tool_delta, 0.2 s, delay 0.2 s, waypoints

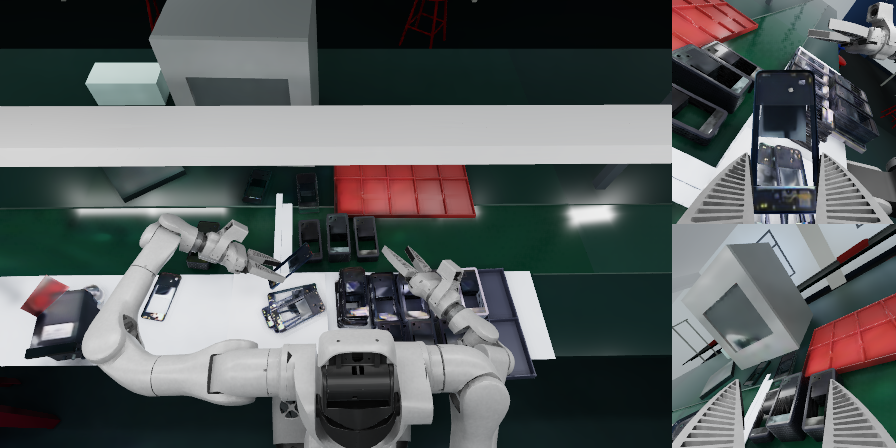R 196 1061 578, -50 22 84, 77 56 31, 91. L -162 1122 540, 81 58 -7, 27 -48 -84, 74. Camera 1279, 1 85 53, 100 -1 0

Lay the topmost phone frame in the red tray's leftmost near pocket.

R501467531514500513501 L537503508492518488490
